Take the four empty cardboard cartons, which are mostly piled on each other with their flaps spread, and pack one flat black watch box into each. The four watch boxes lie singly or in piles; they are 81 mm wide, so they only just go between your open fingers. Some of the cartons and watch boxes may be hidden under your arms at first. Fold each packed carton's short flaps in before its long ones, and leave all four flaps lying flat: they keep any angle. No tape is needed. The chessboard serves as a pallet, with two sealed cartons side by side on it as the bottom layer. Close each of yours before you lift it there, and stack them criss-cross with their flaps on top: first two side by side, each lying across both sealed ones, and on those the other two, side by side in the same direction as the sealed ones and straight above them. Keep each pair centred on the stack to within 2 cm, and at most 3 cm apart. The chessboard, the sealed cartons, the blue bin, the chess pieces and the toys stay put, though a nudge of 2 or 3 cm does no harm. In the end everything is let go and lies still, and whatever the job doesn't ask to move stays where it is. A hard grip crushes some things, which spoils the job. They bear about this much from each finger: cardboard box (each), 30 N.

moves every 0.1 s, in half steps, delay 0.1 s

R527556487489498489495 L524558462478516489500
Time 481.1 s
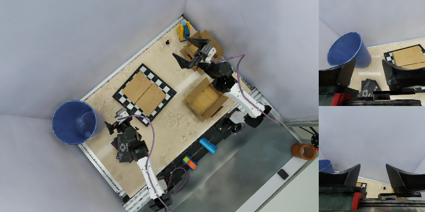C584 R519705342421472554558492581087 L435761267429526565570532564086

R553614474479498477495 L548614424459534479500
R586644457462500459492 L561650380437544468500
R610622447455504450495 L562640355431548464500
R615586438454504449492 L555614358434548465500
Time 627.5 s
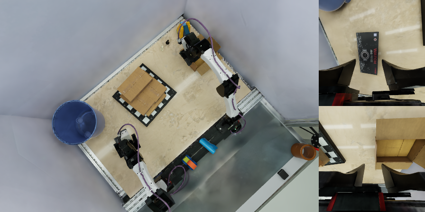C584 R548808359485598513576503565058 L445824223458586530584525547085

R515482495 L494488493
R515482495 L494488493
R515482495 L494488493
R515482495 L494488493
R513482494 L496488494
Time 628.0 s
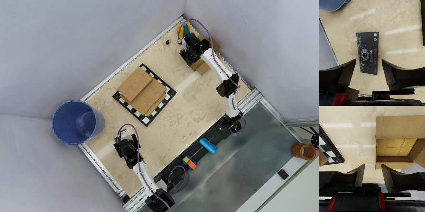C584 R549809359486598512576503565058 L445824223458586530584525547085

R512482496 L496490494
R507482499 L497492497
R504482501 L495496496
R499484502 L496496499
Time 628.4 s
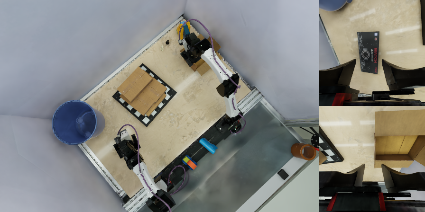C584 R550809358488599510576503565058 L445823222457586530584525548085

R499488504
R499496502
hold
R499504502
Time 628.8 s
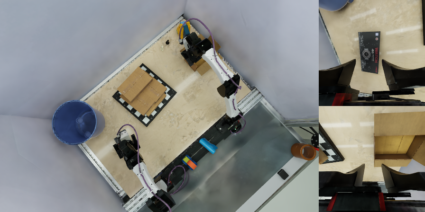C584 R550806358487598512576502565058 L444822222457585529584526548085

R500506500
R500506500
R499504502
R499504502
R500506500
R500504500
R500504500
R498504499
R498504499
R498504499
R492526514505500504500 L497514507504500501500
R485546526510498506500 L492526514507502505500
R490566524509498506500 L495540513507502505500
R492568520509498506500 L500556504
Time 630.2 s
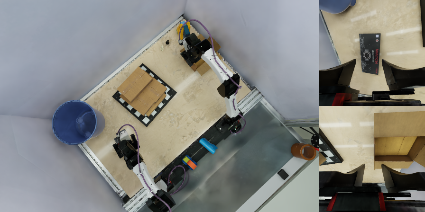C584 R550812359487598512576502565058 L443822223455584531583527549085

R494562519507498505500 L509560495497502497500
R495556517507498505500 L509552495
R497554514507498505492 L504538495497504497500
R501562507503500503492 L503534493497504497500
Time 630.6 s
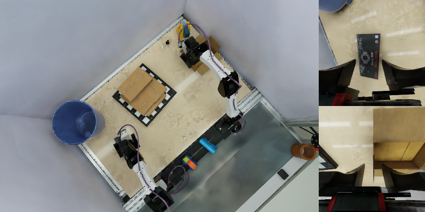C584 R551823359487598512576502565057 L443827223455583531583527548085

R504550501499500502490 L501532487496504494500
R501532503499500502495 L496532483496504494500
R499516502499500502492 L493530480497504492500
R501512496498500499495 L493528480499504493500
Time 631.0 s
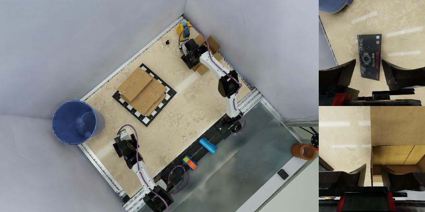C584 R552829359487599512576502565047 L441828223454583531583528547085

R503510493496500499493 L498528484499504491500
R501510492496500499495 L501530487500506489500
R501508492496500499493 L509534493504506480500
R501508492 L513536494509506471500
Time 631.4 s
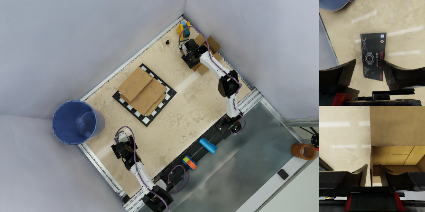C584 R552830360487598512576502565039 L439828221456584531584527547085

R501510492496500499494 L514534497513504468500
R501508492 L512536496511504468500
R501508492496500499495 L514536497511504468500
R500508494 L515536495511504468500
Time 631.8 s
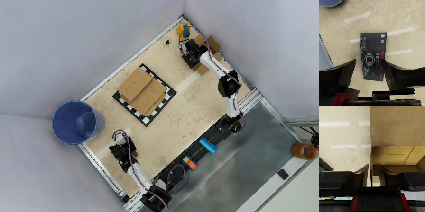C584 R552830359488599512576502565032 L438830220464586537586515548085

R500506496 L510536491510502470500
R500506496 L506536490509502471500
R500506496498500499492 L505532487504500480500
R500506496498500499492 L503530486497498490500
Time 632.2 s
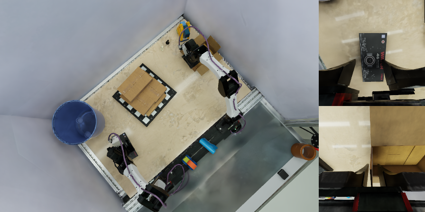C584 R552830359488599512576502565030 L437831220474586543587502549085

R501506496498500499484 L503526486493498495492
R499504497498500499485 L504526484493498497492
R499504497498500499487 L503526486493498497484
R501504498498500499491 L504526484493498497489
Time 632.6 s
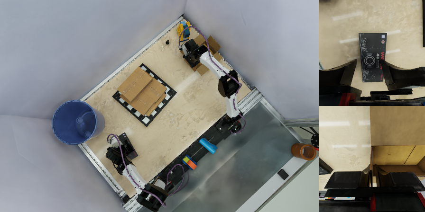C584 R553830359488599511576502565010 L437832220476586544587499549077

R501504498498500499494 L504526484493498497492
L504526484493498497500
L504526484493498497500
L504526484493498497500
L504526484493498497500
R503502497 L507524481491498494500
R504500495496500499499 L513524479488498493500
R506490490495500496499 L519508475487498490500
R508482486493500495499 L526490472484496487500
R508462486493500495499 L526464478487496490500
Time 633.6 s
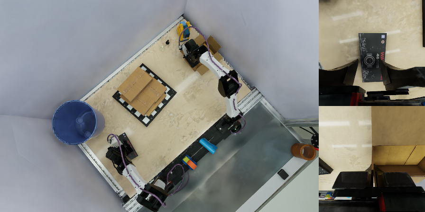C584 R553830359488599511576502565002 L437832220476587543587499550068

R510446487495500496499 L528436490492498493500
R499436504502500501499 L519440507503502499500
R488430519509500506499 L506450517509504504500
R487444521510500506499 L510476517509504499500
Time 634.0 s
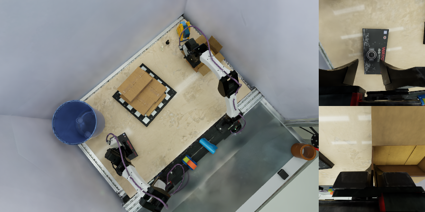C584 R554825357491599507576503565002 L437826217474589538586503552068

R490462515509500506499 L516490515506504496500
R498480506 L516490515506504496500
R498484506 L516492515506504496500
R495484507505500504499 L516492515506504496500
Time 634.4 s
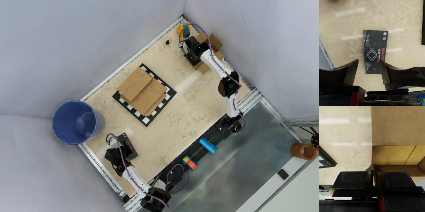C584 R553821358490599508576502565002 L437825217474589538585503552068

R495484507505500504499 L516490515506504496500
R495484507505500504499 L514490512506504496500
R495484507505500504499 L512492509504502495500
R495484507505500504499 L508492507
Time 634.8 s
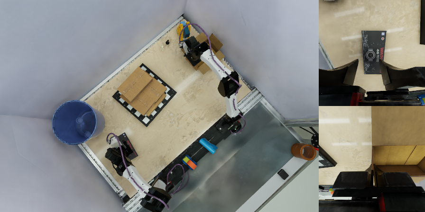C584 R553821358490599508576502565002 L438825218475589539586502550068

R495484507505500504499 L504492506
R495484507 L500492504
R495486507 L497494503
R496488505 L497496501
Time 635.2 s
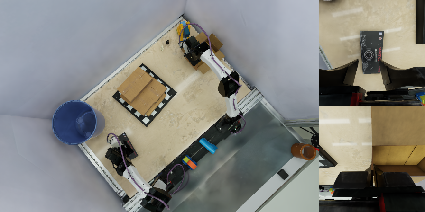C584 R553821358490599509576502565002 L439824219476588540586500550068

R497490503
R497490501
R497492501
R499494502
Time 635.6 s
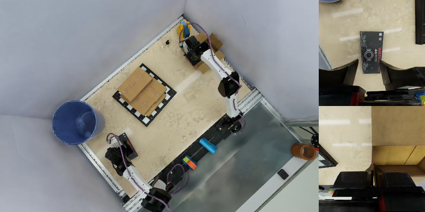C584 R553820359489599510576502565002 L439824219476588541586500550068

hold
R500504500
R500506500
R500506500
R500506500
